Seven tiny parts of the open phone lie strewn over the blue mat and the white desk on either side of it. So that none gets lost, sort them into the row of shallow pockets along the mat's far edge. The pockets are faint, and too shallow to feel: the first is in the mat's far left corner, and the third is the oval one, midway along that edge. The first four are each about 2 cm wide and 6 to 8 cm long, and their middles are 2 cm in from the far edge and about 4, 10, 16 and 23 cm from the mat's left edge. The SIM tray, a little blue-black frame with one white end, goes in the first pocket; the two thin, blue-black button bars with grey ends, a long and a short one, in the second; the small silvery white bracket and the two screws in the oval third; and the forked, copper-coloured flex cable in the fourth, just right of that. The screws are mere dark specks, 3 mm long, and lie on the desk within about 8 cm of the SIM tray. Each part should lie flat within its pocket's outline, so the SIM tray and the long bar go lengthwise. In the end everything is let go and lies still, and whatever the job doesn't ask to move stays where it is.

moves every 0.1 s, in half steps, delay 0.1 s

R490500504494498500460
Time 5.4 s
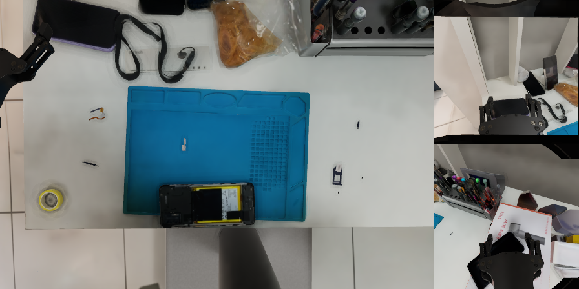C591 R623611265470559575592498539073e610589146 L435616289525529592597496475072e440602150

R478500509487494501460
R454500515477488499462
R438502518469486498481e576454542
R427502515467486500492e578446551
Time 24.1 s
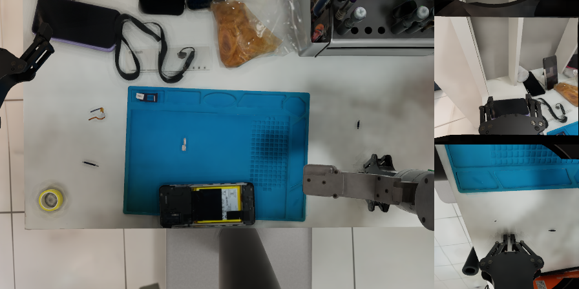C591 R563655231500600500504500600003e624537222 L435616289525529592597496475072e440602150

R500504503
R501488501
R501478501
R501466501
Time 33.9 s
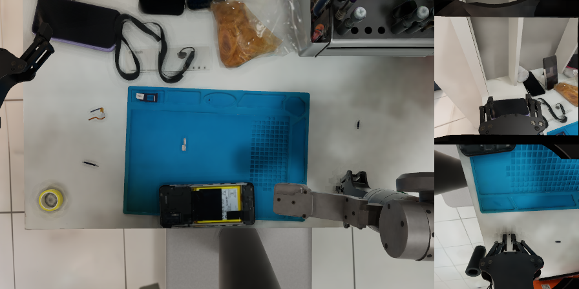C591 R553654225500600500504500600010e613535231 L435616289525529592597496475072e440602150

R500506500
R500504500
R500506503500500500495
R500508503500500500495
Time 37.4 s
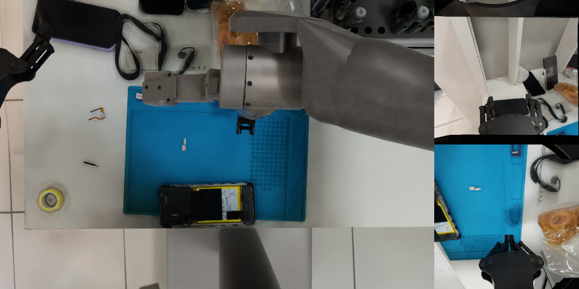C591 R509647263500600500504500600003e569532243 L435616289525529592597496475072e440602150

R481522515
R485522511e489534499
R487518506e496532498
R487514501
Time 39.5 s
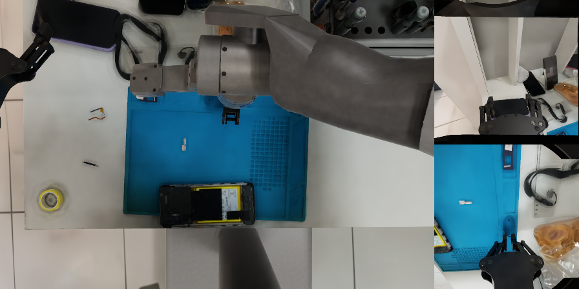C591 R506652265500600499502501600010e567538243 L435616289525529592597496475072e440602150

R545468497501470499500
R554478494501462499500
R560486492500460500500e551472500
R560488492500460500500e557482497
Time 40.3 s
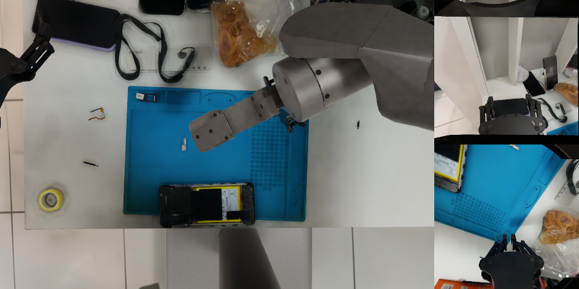C591 R527644262499600500449500586010e583524242 L435616289525529592597496475072e440602150

R561498490500462497500e560502489
R553502484499464501500
R555502483499462501500
R560502489500460500500e555500483
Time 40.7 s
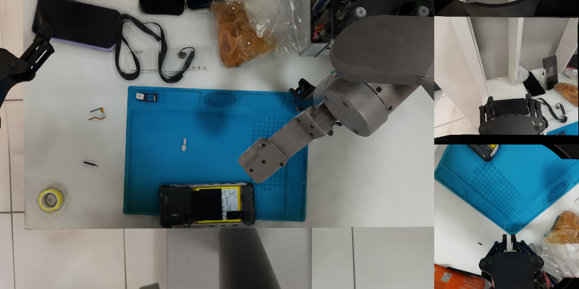C591 R537644260500600500429500570010e592522240 L435616289525529592597496475072e440602150

R559504490500460500500e563512480
R555508483497462500500
R555508483497462500500
R552508488500466500500e554516476
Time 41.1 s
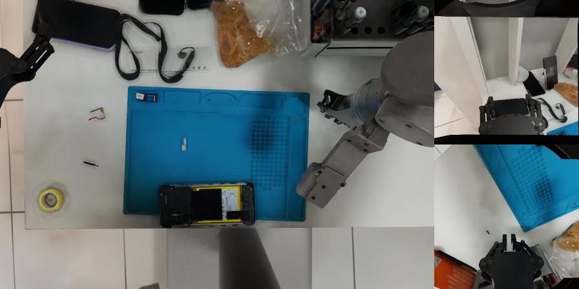C591 R548645258500600500411500546010e601522237 L435616289525529592597496475072e440602150

R536506492500480500500e552530477
R523510487497484503500
R522510491499480501500
R526512493499482499500e531526483
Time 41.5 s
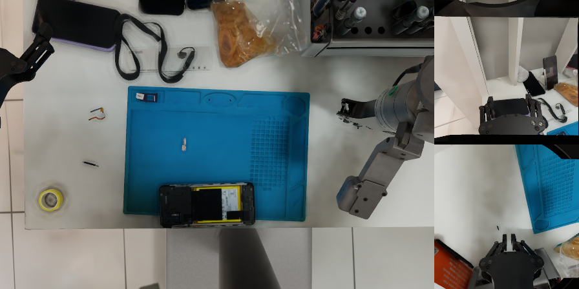C591 R556646256500600500404500528010e610526233 L435616289525529592597496475072e440602150

R519508494499486499500e535532482
R512508489497490503500
R509508495499490501500
R507510496499492501500
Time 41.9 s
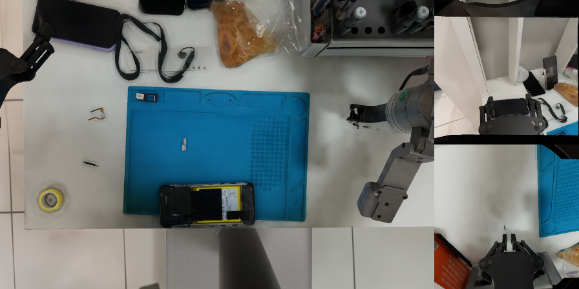C591 R560648256500600500402500519010e614529230 L435616289525529592597496475072e440602150

R506512497500492500500e515526489
R507512496500492500500e519530488
R505512493499494501500
R504508496
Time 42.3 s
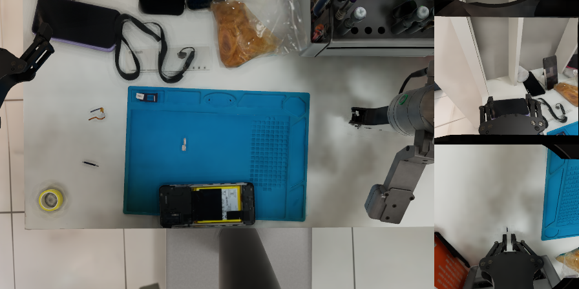C591 R561649255500600500401500514010e616532229 L435616289525529592597496475072e440602150

R501504499
R501504499
hold
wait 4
R500510500
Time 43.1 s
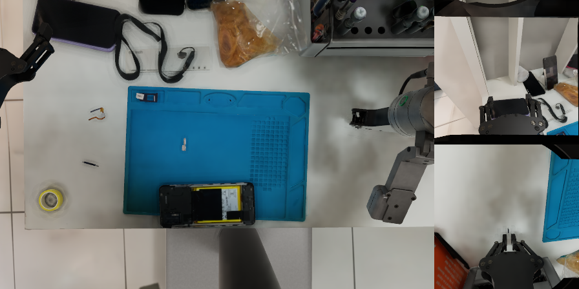C591 R561650255500600500401500514010e616533229 L435616289525529592597496475072e440602150

R500520500
R501524499
R500520500e503526497
R500514500e506524495
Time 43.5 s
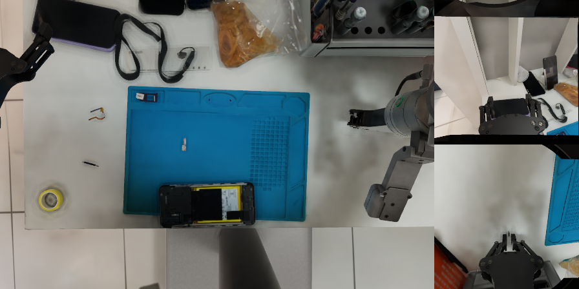C591 R561654256500600500401500513010e616535229 L435616289525529592597496475072e440602150

R499510499
R500506500
R501504501
R501506501500500500496
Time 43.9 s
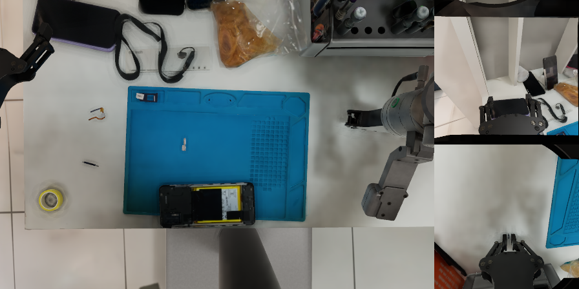C591 R561655255500600500401500513010e616537229 L435616289525529592597496475072e440602150

R501510501
R501506499
R500502497
R500490497
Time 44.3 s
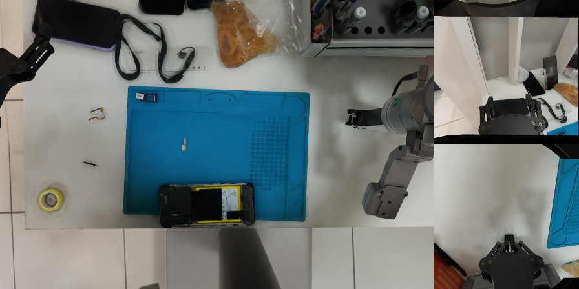C591 R561655256500600500401500513003e616537229 L435616289525529592597496475072e440602150

R500480497
R500468500e516492488
R499460501e518492487
R497474503
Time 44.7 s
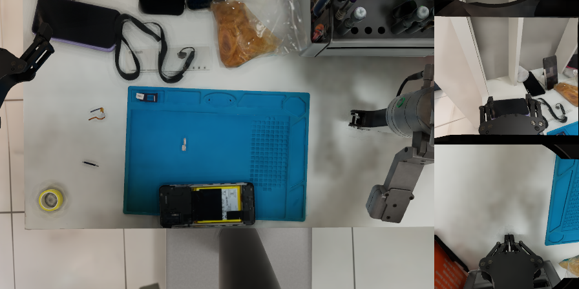C591 R562650255501600500401501513003e618536227 L435616289525529592597496475072e440602150

R499490501
hold
hold
R490492504500506500500
R480486505500512500500
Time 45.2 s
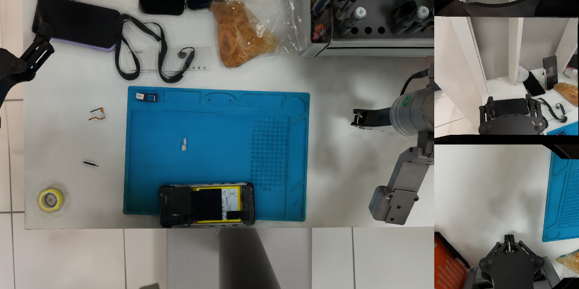C591 R561649255500600500401500514003e618536227 L435616289525529592597496475072e440602150

R457482509500524500500
R440480511500532500500
R430484512500534503500
R429488511500536503500
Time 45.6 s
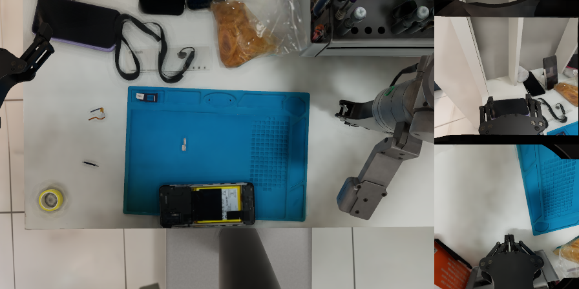C591 R553646257500600499405500533003e614537230 L435616289525529592597496475072e440602150

R430492512500536500500
R429492511499536501500
R429494511499536501500
R429496511499536501500
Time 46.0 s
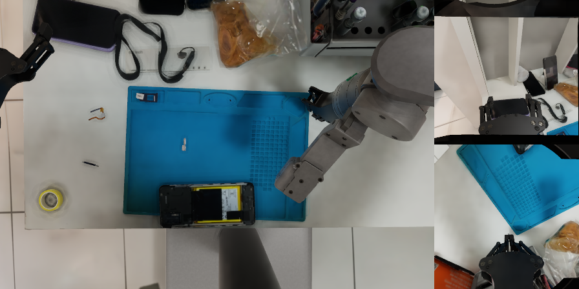C591 R539644259499600499418500557003e606540235 L435616289525529592597496475072e440602150

R427498509499536501500
R429500508499536501500
R427500509499536501500
R427502509499536501500
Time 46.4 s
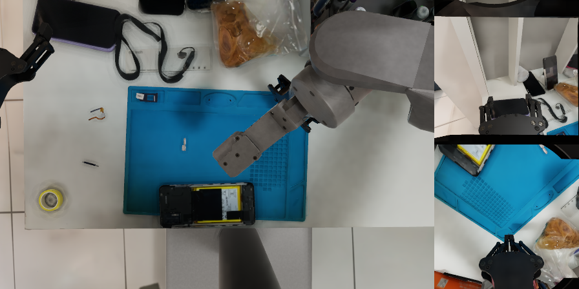C591 R526644261498600499436500577003e596545238 L435616289525529592597496475072e440602150

R427502509499536501500
R427504506499536501500
R426506508500536503500
R426508508500538503500e438524503
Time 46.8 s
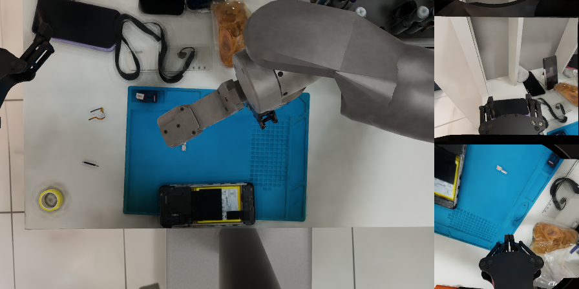C591 R512644264497600499458500591003e584550240 L435616289525529592597496475072e440602150

R429510508500538503500e436526498
R430510509500536503500
R456508502499522501500
R460510501499518501500
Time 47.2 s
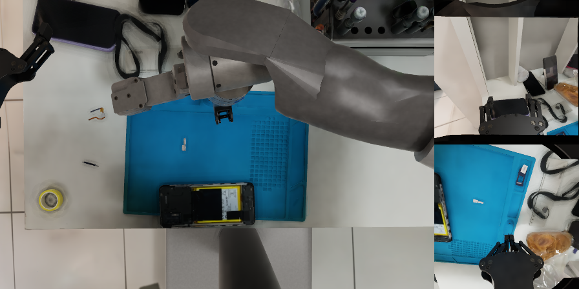C591 R499646266495600500482499598003e573556240 L435616289525529592597496475072e440602150

R462514505499522501500
R457514501499522501500
R473510500499514501500
R480512499499512501500
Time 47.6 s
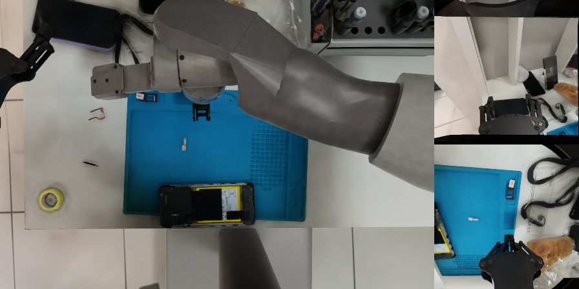C591 R492649267495600500496500600003e566561238 L435616289525529592597496475072e440602150

R487516501500512500500
R486516496499512501500
R489510497499508501500
R493510498
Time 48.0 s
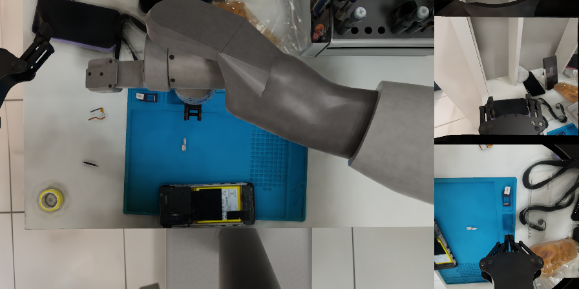C591 R490651267495600501503499600003e563563236 L435616289525529592597496475072e440602150

R494510497
R497510497
R497508497
R497506500
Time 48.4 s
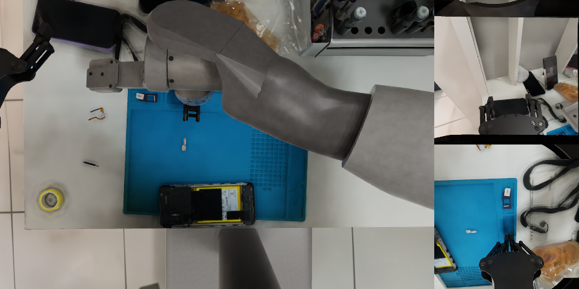C591 R490653267495600500504500600003e562565235 L435616289525529592597496475072e440602150

R497504500
hold
R497498500500500500508
R497494500500500500508
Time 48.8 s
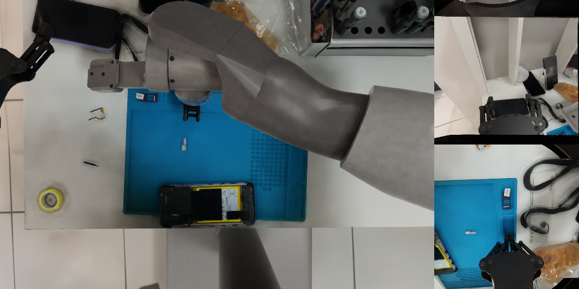C591 R490654267495600500504500600004e562565235 L435616289525529592597496475072e440602150

R499496499500500500506
hold
Re500490506
Re500490506
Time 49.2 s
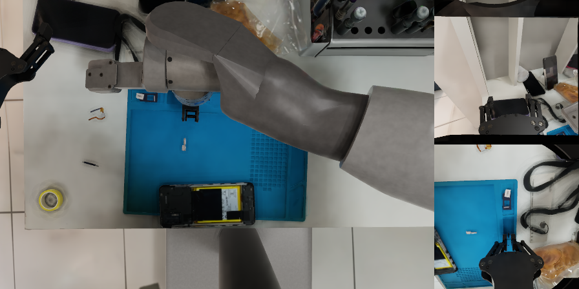C591 R489654266494600500505501600010e562564235 L435616289525529592597496475072e440602150

R503498506
hold
hold
hold
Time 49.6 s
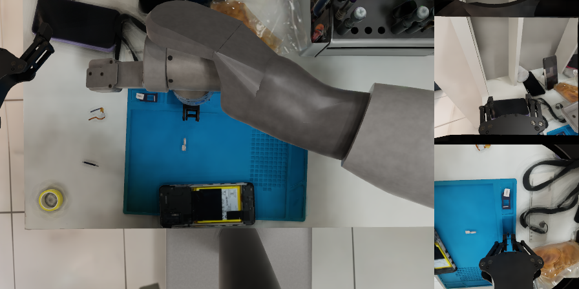C591 R489653267495600500504500600010e562564236 L435616289525529592597496475072e440602150

hold
hold
hold
hold
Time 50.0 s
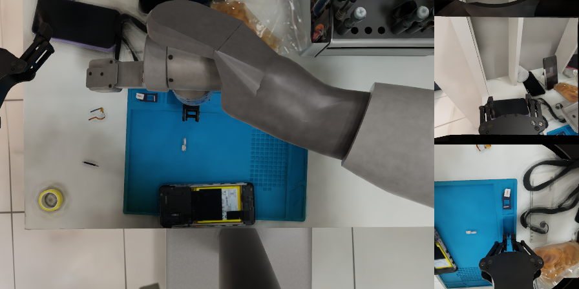C591 R489653267495600500505500600010e562563236 L435616289525529592597496475072e439602151

R499492499 L504504499496504501460
R499484499 L510508499490508501460
R514462495 L519512497481516503460
R533444492 L524514494476522506467
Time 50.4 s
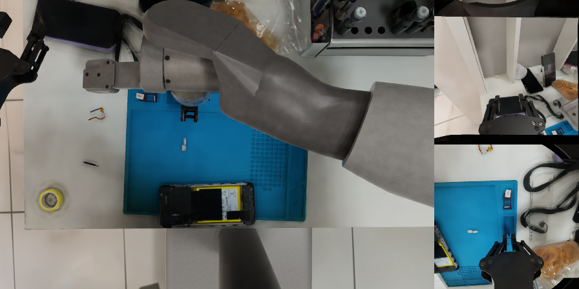C591 R489651266495600500504500600010e563562237 L436618288529534589596495471037e437601152

R527456497 L516508497484516506479
R545466502506498497500 L514506495487514506490
R560470489 L516514488483516505500
R571466492 L515512489483518508500
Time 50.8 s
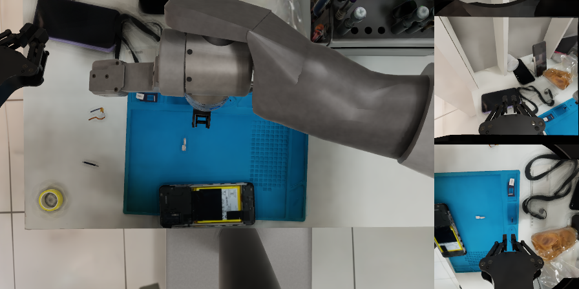C591 R496643264494600500504501600010e571553241 L440621287538547580592494460011e428599156

R570470488 L513512488483518508500
R572474484 L513512485483518508500
R572478484 L512512484484518509500
R572480484 L512512484485518511500
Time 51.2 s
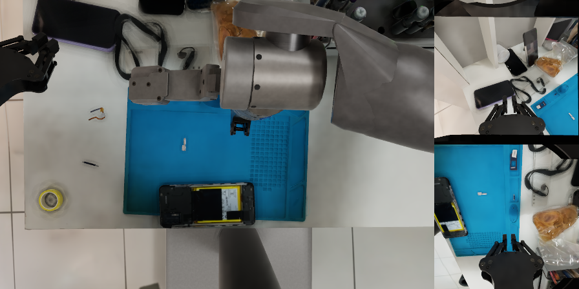C591 R509637261494600501504500600010e585544241 L443623283545558568586492450011e420594160

R573482482 L509512481484518512500
R572484481e560458486 L509512481484518512500
R570484482e557452483 L507512481484520512500
R574484484 L507514478485520513500
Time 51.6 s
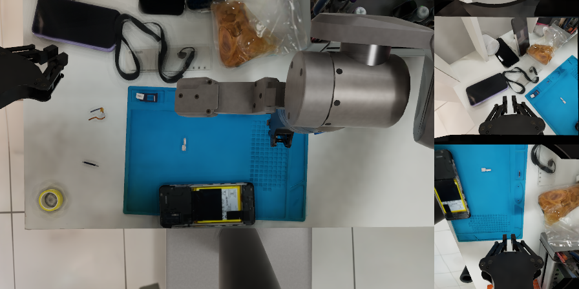C591 R522634257494600500504500600010e598538239 L445626279548569555579492440011e412589164

R573486482 L504512480487518512500
R572490481 L507512478487520512500
R573490480e551454470 L504512478488520514500
R572490478e547450468 L504512478488520514500
